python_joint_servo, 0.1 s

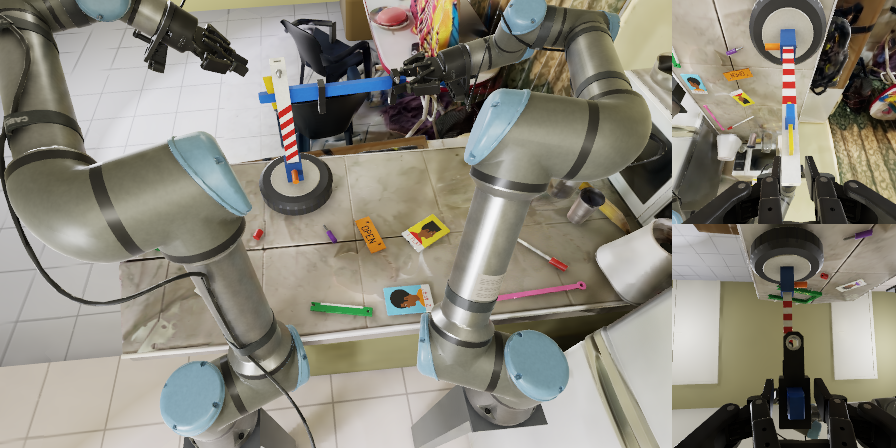R joints 70 -58 64 -36 -27 -333, 652 -151 343, -8 97 -24, -100 -8 0, 44. L joints -68 -107 -63 -120 44 -65, 623 202 439, 6 -73 -68, 100 9 -1, 27. Camera -155 49 945, 56 -3 -83, -9 -100 -3
right.servo_j([1.215, -1.007, 1.119, -0.625, -0.471, -5.819])
right.gripper.move(0.044)
left.servo_j([-1.195, -1.862, -1.098, -2.090, 0.773, -1.135])
left.gripper.move(0.027)

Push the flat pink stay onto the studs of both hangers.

right.servo_j([1.214, -1.005, 1.115, -0.624, -0.472, -5.820])
right.gripper.move(0.045)
left.gripper.move(0.026)
